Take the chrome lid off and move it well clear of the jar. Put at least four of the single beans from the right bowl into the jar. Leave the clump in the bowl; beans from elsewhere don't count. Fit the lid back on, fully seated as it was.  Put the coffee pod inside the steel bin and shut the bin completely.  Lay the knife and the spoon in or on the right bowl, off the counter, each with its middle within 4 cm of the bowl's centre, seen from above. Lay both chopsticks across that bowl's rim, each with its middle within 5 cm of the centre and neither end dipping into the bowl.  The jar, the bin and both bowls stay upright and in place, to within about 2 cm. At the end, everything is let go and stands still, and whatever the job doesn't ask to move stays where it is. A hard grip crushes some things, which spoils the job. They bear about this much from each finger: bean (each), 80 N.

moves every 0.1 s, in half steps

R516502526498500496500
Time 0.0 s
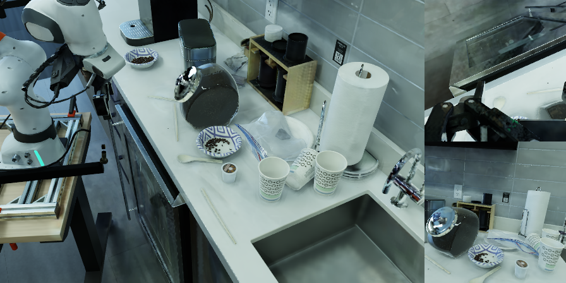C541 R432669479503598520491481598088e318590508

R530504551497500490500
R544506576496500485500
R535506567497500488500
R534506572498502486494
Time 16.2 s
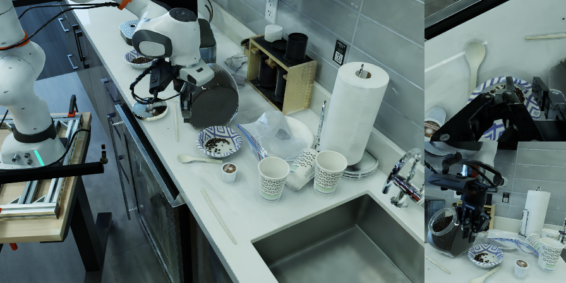C541 R484699506499600506497494600027e377581511

R627548481488480499493
R624548486491482499494
R601542490491486499500
R590540496491488499494
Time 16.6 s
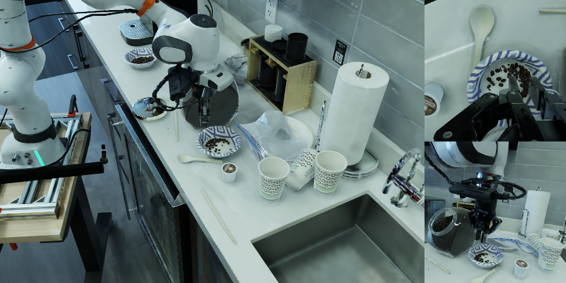C541 R496703505499600505491495599020e389585510

R579536500491490499494
R574532504491490499495
R567530507491490499500
R561528505491490499500
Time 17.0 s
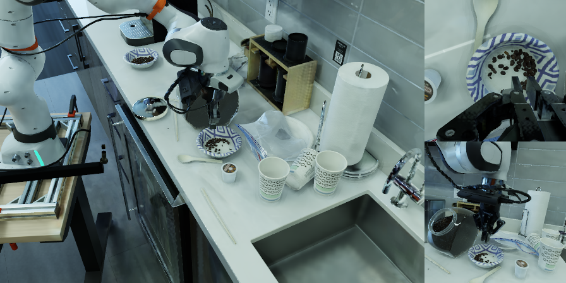C541 R503705505500600504487496599014e396588510

R554528504493492500500
R549526504493492500500
R545526503493494500500
R545526503493494500500
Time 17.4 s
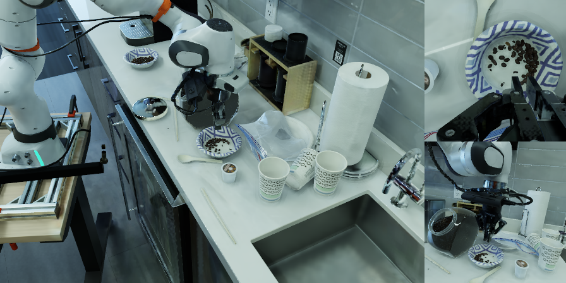C541 R507706506500600503486497599014e399590510

R542526503493494500500
R535524503493494500500
R529522501493494500500
R526520502493494500500
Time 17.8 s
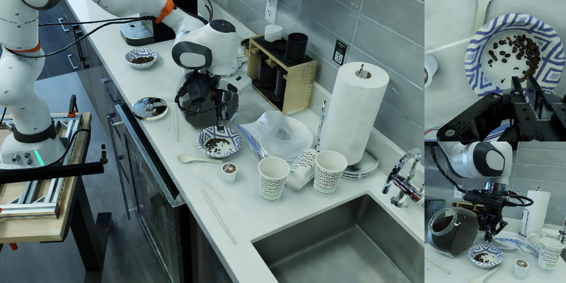C541 R509707506500600503485497599014e401591510

R524518500493496500500
R523516502493496500500
R520516502494498501500
R516514502
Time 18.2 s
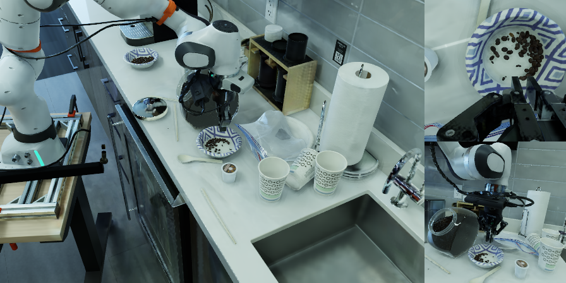C541 R511709506500600501482499598014e403592510

R510508500
R504502498
hold
R497494500
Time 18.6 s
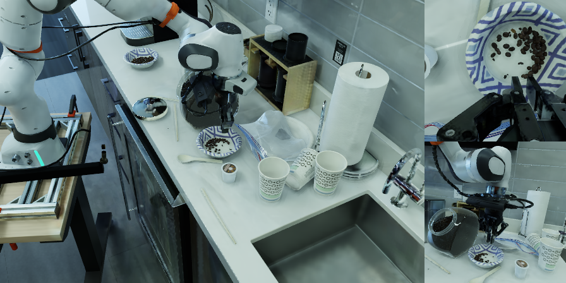C541 R513710506500600500483500598014e405593511

R494494501
R494496501
R493496500
R493496500
R493496500
R493496500
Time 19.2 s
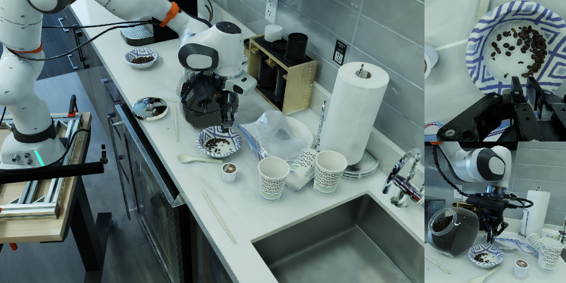C541 R513710506500600500483500599014e405593511

R493498500
R493498500
R493500500
R493502500
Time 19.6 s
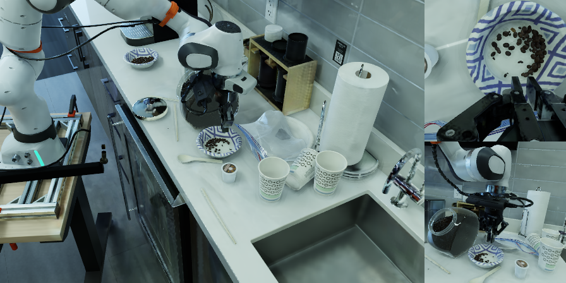C541 R513709506500600500483500599014e404593511

R494502501
R496500499
R497500500
hold
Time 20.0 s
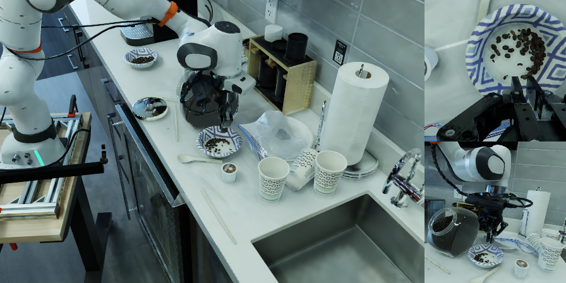C541 R512710506500600500483500599014e404593511

hold
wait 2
R500510497504490488500
R499522494509482474500
R496530492511474464500
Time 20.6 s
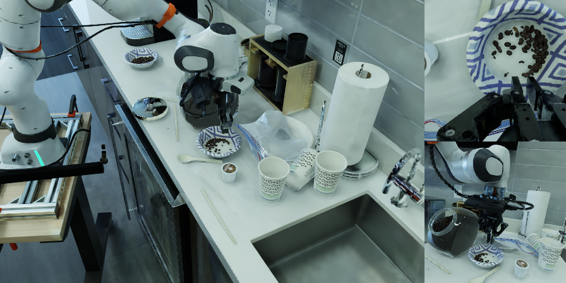C541 R513710506504600500481501598014e403592510

R490534490515472459500
R485532489516470457500
R485530489516470457500
R487518491511478468500
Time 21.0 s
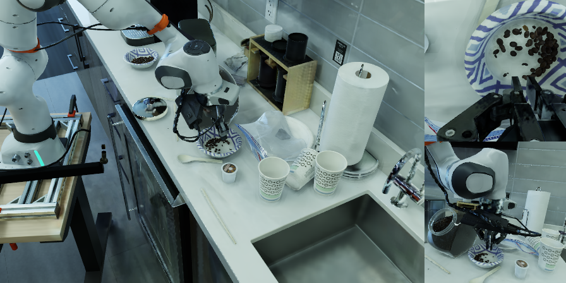C541 R511717505524596511465498594014e400590508

R493516490506484478500
R498512493503490482500
R505512496503492485500
R505514496502492487500
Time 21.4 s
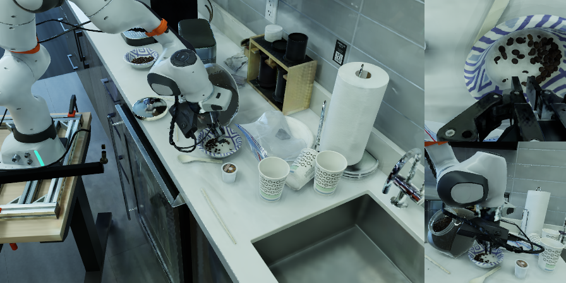C541 R510719505531594515460499592014e399590506

R506516495504494488500
R509520491504494488500
R510522490504494488500
R511520491501496491500
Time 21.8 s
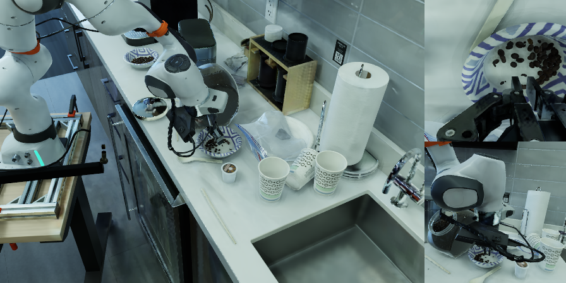C541 R509721505534592517457499590014e399590505

R513516492500498493500
R515512493
R515508493
R515506493
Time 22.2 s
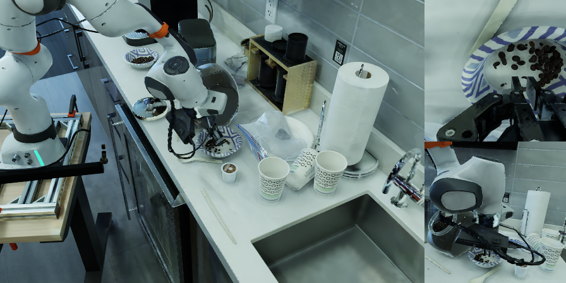C541 R509722504535592517457500590014e399590504

R513506492
R512508494
R511506495
R511504498
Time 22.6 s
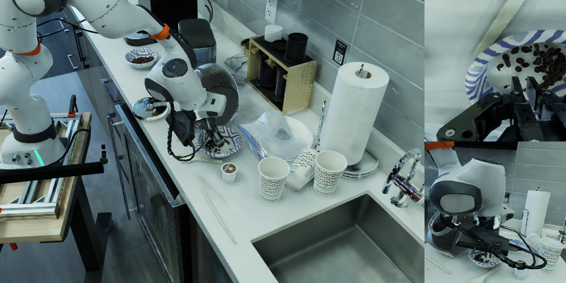C541 R509723503536592517457500590014e400591504

R510500500
R509498501
R506496502
hold
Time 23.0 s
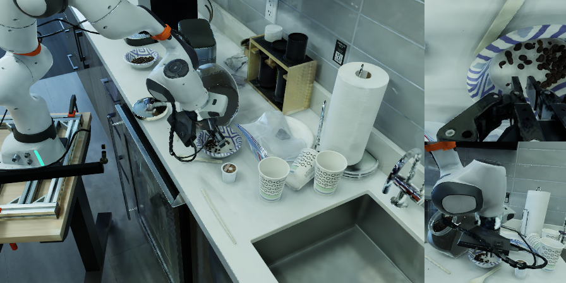C541 R511723503537591517457500590014e401591503

hold
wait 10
R497512500
R497520500
R497520500
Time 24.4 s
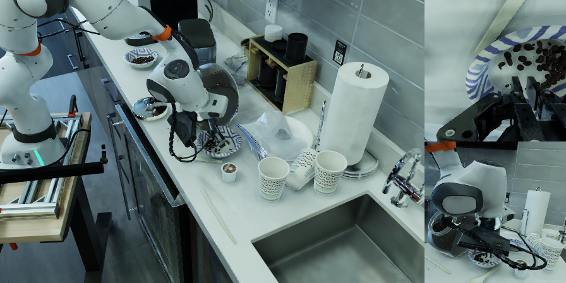C541 R510724504536592518457500590014e401592503

R500522500
R502520497
R505516496
R506514495
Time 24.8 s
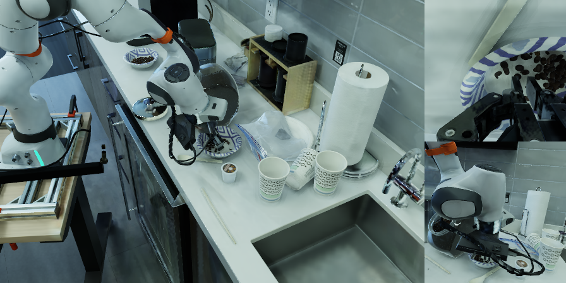C541 R509727504535592518457498590014e403592503

R509510494
R509508494
R509510494
R509512494
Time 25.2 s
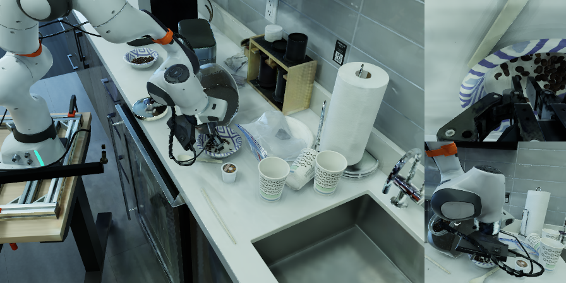C541 R509727504535592518457499590014e403593503

R507514493
R507514493
R507516493
R507516493
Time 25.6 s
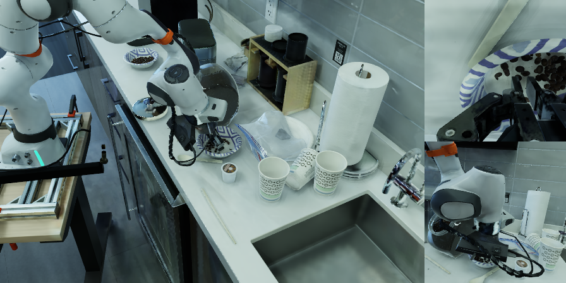C541 R510727504536592518457499590014e403593502

R507516493
R507516493
R507516493
R505516494
R505516494
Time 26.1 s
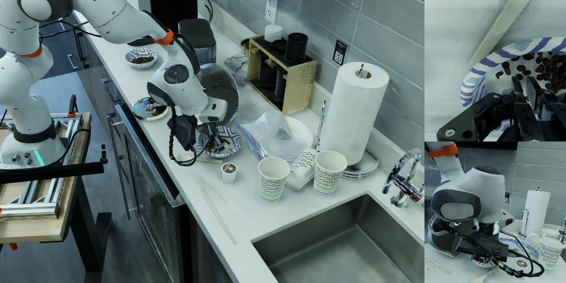C541 R510727504536591518457499590014e403593502

R504516495
R504516495
R504516495
R504506495
R502496494
R498496496
R501492496
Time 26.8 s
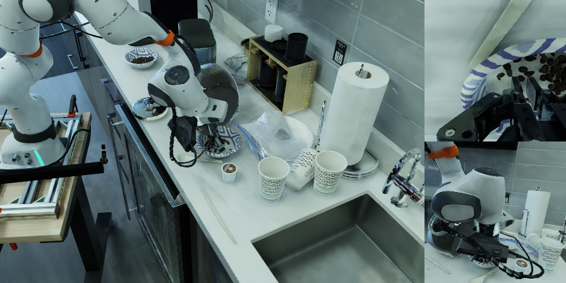C541 R510728504536591518457499590014e404593502

R498490493
R493492493
R493492493
R493492493
R493492493
